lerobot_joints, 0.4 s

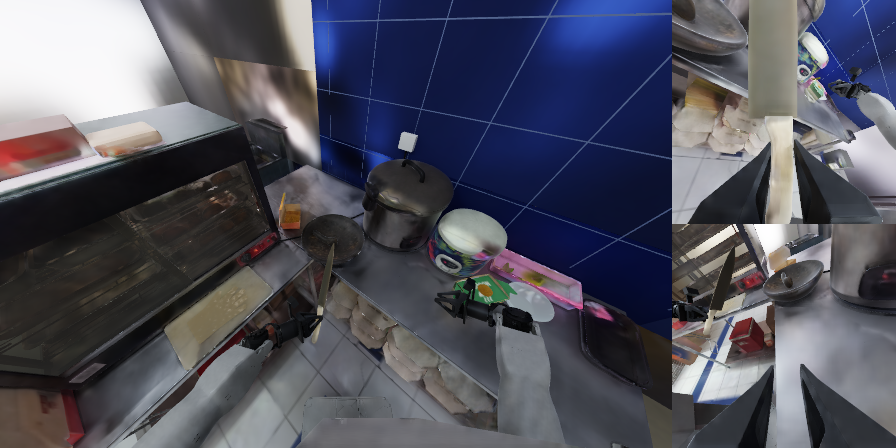R joints 11 -5 -29 97 12 -23 83, 444 -327 186, 53 74 -41, 67 -66 -33, 30. L joints -18 42 -23 -101 56 15 29, 389 129 145, 46 -83 -31, -54 -54 65, 26. Torso joints -38. Base. Camera 157 61 892, 69 0 -72, 0 -100 0
{"right_j1.pos": 11.5, "right_j2.pos": -5.0, "right_j3.pos": -29.4, "right_j4.pos": 96.7, "right_j5.pos": 11.9, "right_j6.pos": -22.8, "right_j7.pos": 82.7, "right_grip.pos": 34, "left_j1.pos": -17.8, "left_j2.pos": 41.7, "left_j3.pos": -23.0, "left_j4.pos": -101.3, "left_j5.pos": 56.4, "left_j6.pos": 15.3, "left_j7.pos": 29.3, "left_grip.pos": 29, "t1.pos": -37.8, "forward.pos": 0.0, "left.pos": 0.0, "turn_left.pos": 0.0}

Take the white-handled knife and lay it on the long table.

{"right_j1.pos": 12.3, "right_j2.pos": -6.3, "right_j3.pos": -26.2, "right_j4.pos": 93.7, "right_j5.pos": 5.6, "right_j6.pos": -19.2, "right_j7.pos": 82.9, "right_grip.pos": 40, "left_j1.pos": -11.3, "left_j2.pos": 37.8, "left_j3.pos": -27.7, "left_j4.pos": -95.7, "left_j5.pos": 53.6, "left_j6.pos": 11.9, "left_j7.pos": 39.1, "left_grip.pos": 0, "t1.pos": -37.8, "forward.pos": 0.0, "left.pos": 0.0, "turn_left.pos": 0.0}
